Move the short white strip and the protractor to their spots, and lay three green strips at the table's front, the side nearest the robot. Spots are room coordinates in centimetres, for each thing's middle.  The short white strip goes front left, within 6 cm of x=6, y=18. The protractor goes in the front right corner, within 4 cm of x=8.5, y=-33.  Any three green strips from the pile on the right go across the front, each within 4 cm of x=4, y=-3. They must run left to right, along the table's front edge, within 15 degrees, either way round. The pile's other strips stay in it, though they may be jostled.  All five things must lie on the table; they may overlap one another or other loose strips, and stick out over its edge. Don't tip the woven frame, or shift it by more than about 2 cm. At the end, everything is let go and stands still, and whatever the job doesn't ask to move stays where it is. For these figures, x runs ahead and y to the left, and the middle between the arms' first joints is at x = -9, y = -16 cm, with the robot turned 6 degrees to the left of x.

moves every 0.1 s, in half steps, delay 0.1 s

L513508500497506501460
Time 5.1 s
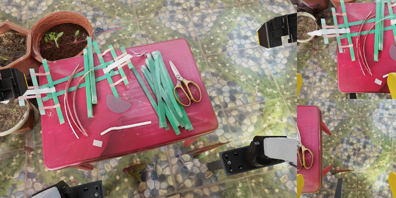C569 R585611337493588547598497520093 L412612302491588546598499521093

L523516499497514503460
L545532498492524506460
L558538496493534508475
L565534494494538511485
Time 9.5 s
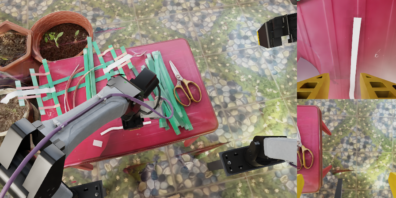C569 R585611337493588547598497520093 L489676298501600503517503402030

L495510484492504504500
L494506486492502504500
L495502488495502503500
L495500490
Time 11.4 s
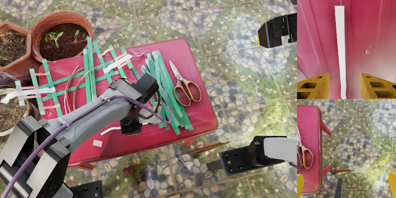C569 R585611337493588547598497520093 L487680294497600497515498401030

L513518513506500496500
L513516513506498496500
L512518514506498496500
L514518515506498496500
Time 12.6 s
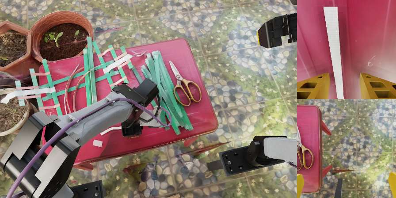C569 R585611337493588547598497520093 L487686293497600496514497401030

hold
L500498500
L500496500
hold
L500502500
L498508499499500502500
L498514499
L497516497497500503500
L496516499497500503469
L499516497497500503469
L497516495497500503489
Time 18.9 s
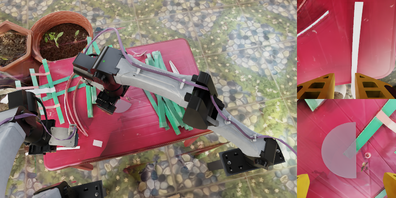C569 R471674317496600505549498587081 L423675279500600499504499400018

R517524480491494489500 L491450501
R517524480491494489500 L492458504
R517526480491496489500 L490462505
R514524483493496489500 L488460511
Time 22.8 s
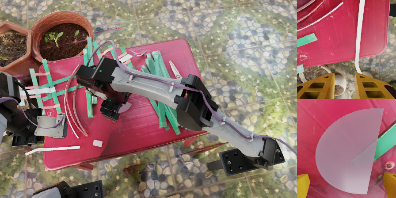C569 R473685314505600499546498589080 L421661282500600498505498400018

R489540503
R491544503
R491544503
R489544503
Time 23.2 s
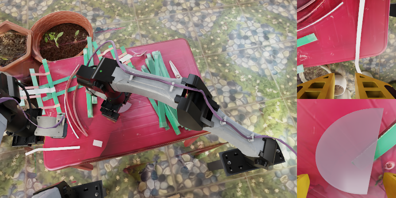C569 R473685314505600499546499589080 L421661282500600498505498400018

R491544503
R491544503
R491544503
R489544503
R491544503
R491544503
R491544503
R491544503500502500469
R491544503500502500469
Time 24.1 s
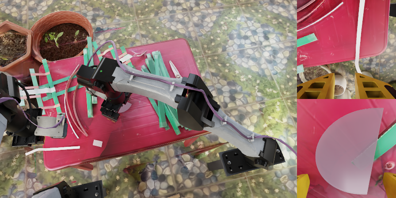C569 R473686314504600499546499589073 L421661282500600498505498400018

R500500500500500500500
R500500500500500500512
R500500500500500500512
R500500500500500500508
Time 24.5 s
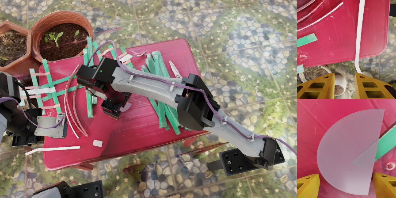C569 R473686314504600499546499589061 L421661282500600498505498400018

R499498502503500503481
R499496502504500506480
R499478502504500506489
R497458501504500506493
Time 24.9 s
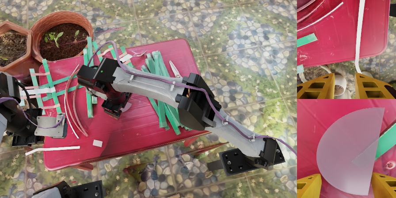C569 R473686313504600499546499589053 L421661282500600498505498400018

R501430503504498506493
R506404502504494508493
R526402498506490508490
R552410494504486506490
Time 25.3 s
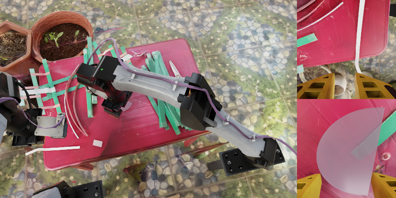C569 R475682313505600499545499589053 L421661282500600498505498400018

R575424490504486508490
R565434500508484515490
R558450504510484522490
R551462512511486525490
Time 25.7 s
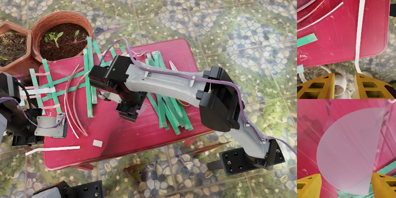C569 R490676307512599496538500593053 L421661282500600498505498400018

R551468517511486525490
R548468515511486525490
R548466513511486525490
R551468512512484523490
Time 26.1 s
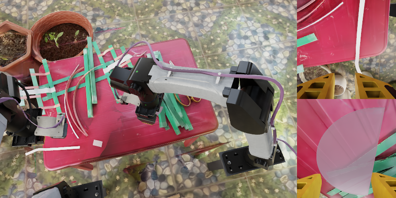C569 R504676305511599496532501595053 L421661282500600498505498400018

R555470511512484523490
R556472510510484520490
R558474510510484520490
R558476510510484520490
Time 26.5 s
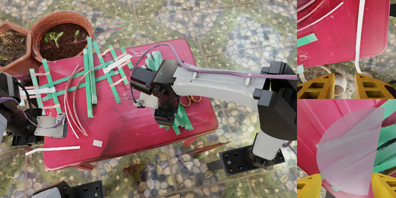C569 R517675303509599496525502597053 L421661282500600498505498400018

R561478507511484518490
R561480507511484518490
R561482505511484518490
R565484506512484516490
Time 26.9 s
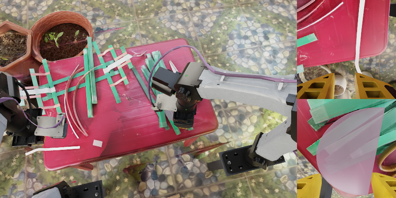C569 R531674300508600496518503598053 L421661282500600498505498400018

R565484506512484516490
R565486506510482514490
R565490506510482514490
R568494505511482512490
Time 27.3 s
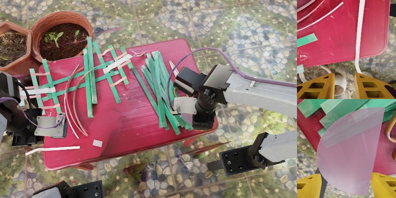C569 R544674298506600497512503599053 L421661282500600498505498400018

R544492506509486511490
R529508507510486509490
R520522509510486509490
R523530507508488507490
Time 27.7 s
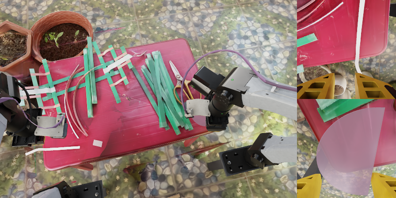C569 R553675297505600497506503600053 L421661282500600498505498400018

R508526515511492510490
R492518525515494513490
R486516525515496513490
R486512525515498513490
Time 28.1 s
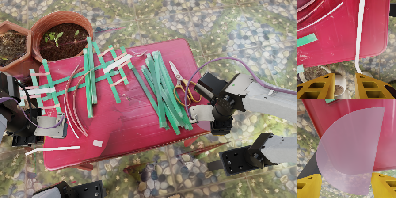C569 R557681295506600495502505600053 L421661282500600498505498400018

R486512523513498511490
R489514522511500510490
R489514522511500510490
R489514520510500507490
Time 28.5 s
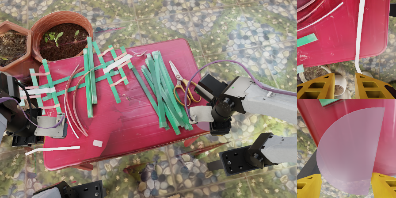C569 R557683296504600497501503600053 L421661282500600498505498400018

R489510520510500507490
R489506520510500507490
R489502520510500507490
R490500518510500507514
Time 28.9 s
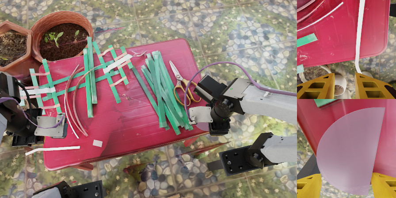C569 R556685296504600497501503600053 L421661282500600498505498400018

R490500518510500507510
R491500520510500507507
R491500522511502506500
R491500522511502506500
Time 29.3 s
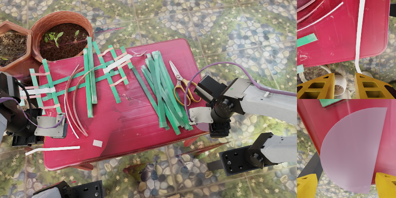C569 R556685295503600496501504600062 L421661282500600498505498400018

R491500520511502506500
R491500520511502506500
R491500520511502506500
R491500520511502506500
R491500520511502506500
R491500520511502506500
R491500520511502506500
R491500520511502506500
R492500518511502506500
R492486518511502506500
R492470518509502505500
R481444519509506505500
R472420516509512505500
R450422511507528504500
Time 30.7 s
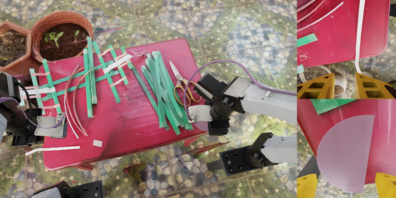C569 R554682297501600499501501600062 L421661282500600498505498400018

R439440499504542501500
R430466490499554497463
R428484489497562495463
R422490494499566497481
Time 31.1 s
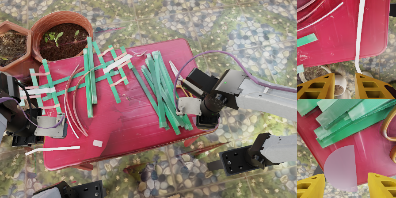C569 R543675299498600501515499599036 L421661282500600498505498400018

R416490498502568501500
R440486504504588501500
R466486508504608501500
R485484508504624501500
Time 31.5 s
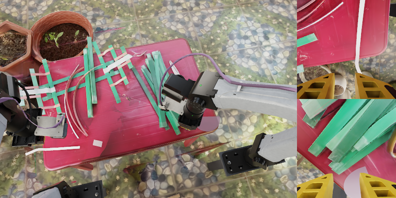C569 R532676297501600499546501589026 L421661282500600498505498400018

R489484509504630501500
R460486508504614501500
R432488508506596502500
R414492506505578504500
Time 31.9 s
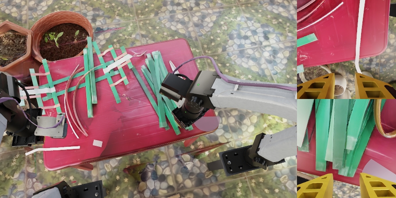C569 R530676298501600499585500552026 L421661282500600498505498400018

R417494503505566504500
R435492506505554504500
R445498508507542504500
R453502508507534504500
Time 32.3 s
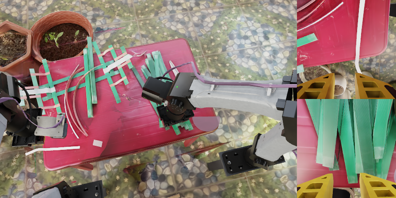C569 R519677298501600498596500526026 L421661282500600498505498400018

R458506507507526504500
R464502507507520504500
R470500509507514504500
R476500509507510504500
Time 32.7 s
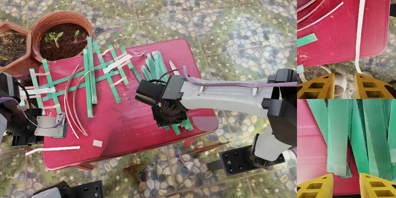C569 R515680298501600498599499516026 L421661282500600498505498400018

R478504510507508504500
R480504508507506504500
R483506507506506502500
R488508505506504502500
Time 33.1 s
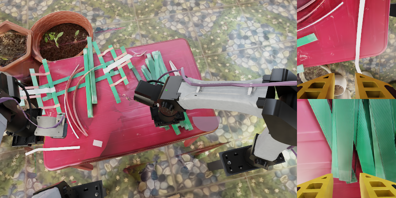C569 R514682298500600498599500514026 L421661282500600498505498400018

R491506503506504502500
R491502503506504502500
R496500501504504499500
R498500499504504499500
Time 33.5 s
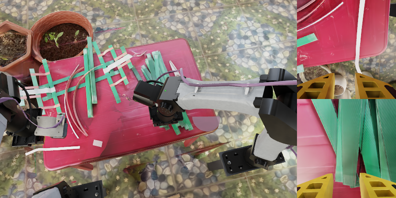C569 R512683299499600499599502514026 L421661282500600498505498400018

hold
hold
hold
hold
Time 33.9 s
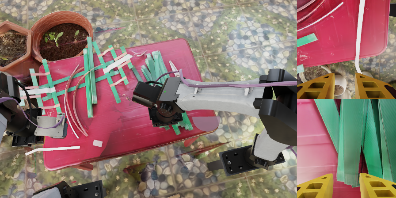C569 R512683298498600500599502513026 L421661282500600498505498400018

R503500503
hold
hold
hold
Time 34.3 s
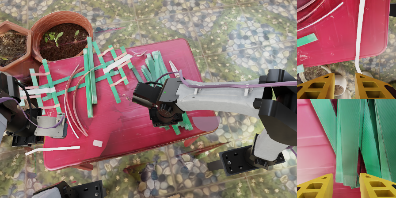C569 R512683299499600501599501512026 L421661282500600498505498400018

hold
R500504500499500497500
R503510499497500495500
R503512499497500495500
R505516497498500493500
R505516497498500493500
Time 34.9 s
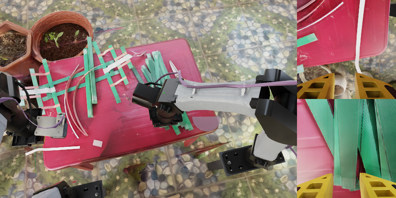C569 R513684299501600500599499512026 L421661282500600498505498400018

R505514497498500493500
R507518498496500492500
R508524496495500490500
R500500500500500500500
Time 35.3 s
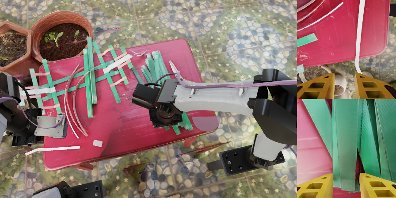C569 R513685299502600500599498512026 L421661282500600498505498400018

hold
R500500500
hold
R503506499499500497500
R504510499
R505514497497500495500
R505514497497500495483
R505514497497500495483
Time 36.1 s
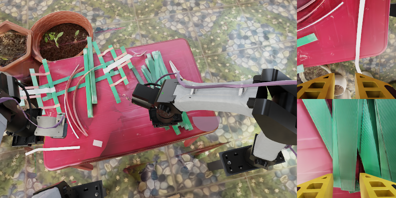C569 R513685299501600500599498512021 L421661282500600498505498400018

R511514497496500492492
R513514498497502491494
R513514498496500492494
R513514498496500492493
R513514498496502492490
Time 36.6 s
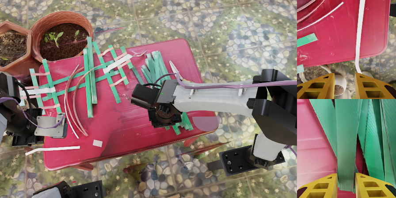C569 R512685299501600501599499512016 L421661282500600498505498400018

R513514498496500492490
R513514498496500492490
R513514498496500492490
R513514498497500491490
R511514497496500492490
R511514497496500492490
R513514498496502492490
R513490498496500492490
R513464498496500492490
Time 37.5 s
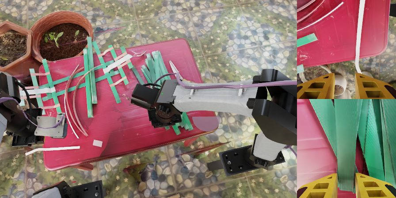C569 R512685299501600501599499512015 L421661282500600498505498400018

R514438496496500492490
R510412495498500493490
R510406476
R517404455
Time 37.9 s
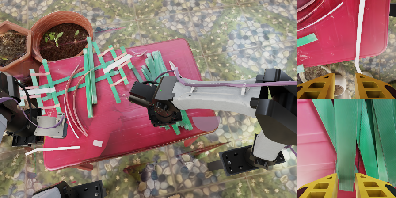C569 R512680298504600499599496512015 L421661282500600498505498400018

R521416433500496500490
R521426429500492500490
R518442438499478502490
R518456449497466501490
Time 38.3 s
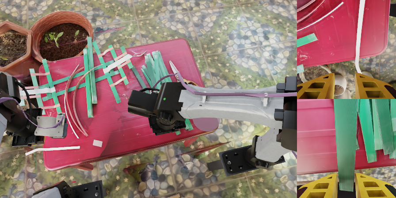C569 R513671289504600500598496517015 L421661282500600498505498400018

R518466470497432501490
R518474483496400499490
R518476491496376499490
R514478494496362499490
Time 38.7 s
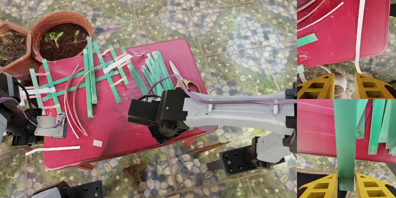C569 R513669284504600501589496546015 L421661282500600498505498400018

R514478494496356499490
R513478494498352499490
R508490496497374501490
R501502498497396501490
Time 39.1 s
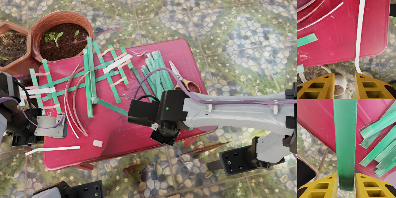C569 R513669284504600502544497590015 L421661282500600498505498400018

R495514503497414503490
R487522506498424508490
R485538508498436508490
R486544506498448508490
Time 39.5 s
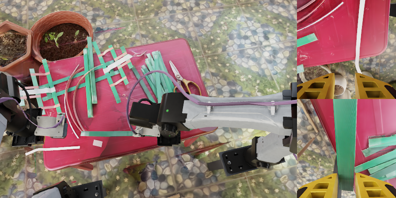C569 R514672283504600502505498600015 L421661282500600498505498400018

R484534505498462508490
R484528505499474508490
R482522505499484510490
R486522504499490508490
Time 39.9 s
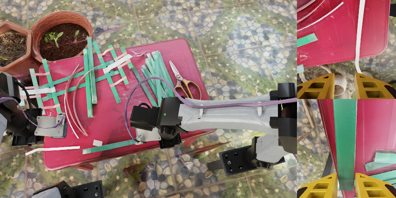C569 R514679283504600502488498599015 L421661282500600498505498400018

R489518503498492506490
R487516502498494506490
R489514503498494506490
R491516503498494506490
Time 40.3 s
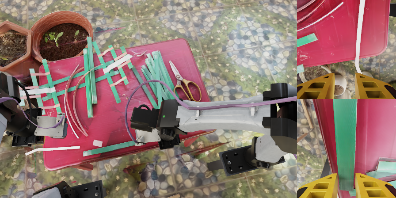C569 R514682283503600502487498599015 L421661282500600498505498400018

R491512501498494506490
R493512502499496504490
R496508501
R497504501
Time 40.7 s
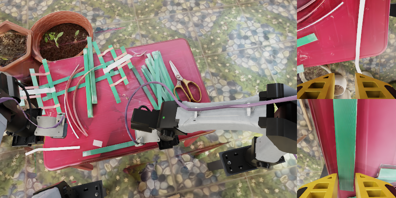C569 R513684284501600503486498599015 L421661282500600498505498400018

R500502500497496501514
R500502500497496501509
R500502500497496501506
hold
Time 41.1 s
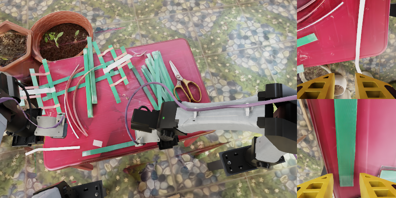C569 R513685284502600503486498599025 L421661282500600498505498400018

R496498501
hold
hold
hold
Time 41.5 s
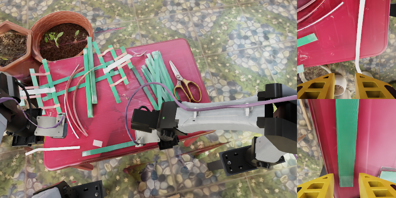C569 R513685284501600503485498599024 L421661282500600498505498400018

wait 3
R498484499
R498472499
R498450506
R496426511499504502500
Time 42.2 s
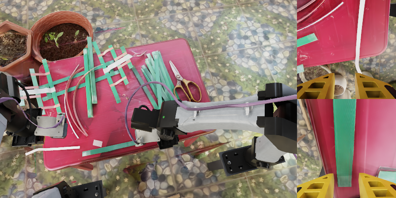C569 R513685284501600503485498599024 L421661282500600498505498400018

R497424530499518502500
R500428544499532502500
R506450554497542501500
R506466559497550501500
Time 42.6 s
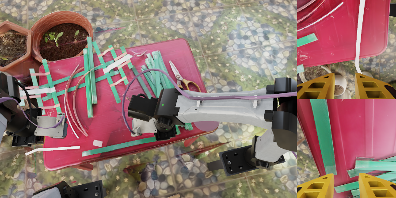C569 R510677291499600503493497600024 L421661282500600498505498400018

R506478533496570501500
R503484511496588501500
R502490492494604498500
R503492490494612498500
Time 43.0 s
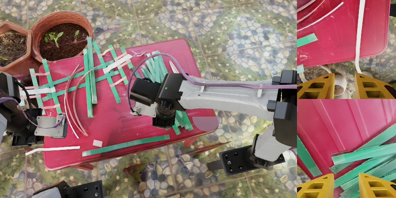C569 R511675298498600504525497597024 L421661282500600498505498400018

R501492490494618498500
R501492490494620500500
R501492490494622500500
R501490490494624500500
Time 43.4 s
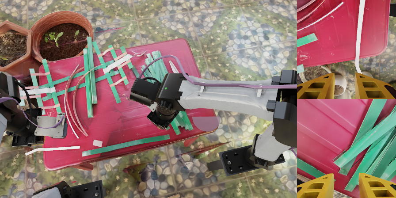C569 R511675298499600503571498570024 L421661282500600498505498400018

R498494514496606501500
R496496539496588501500
R495502555496574501500
R495506555497560501500
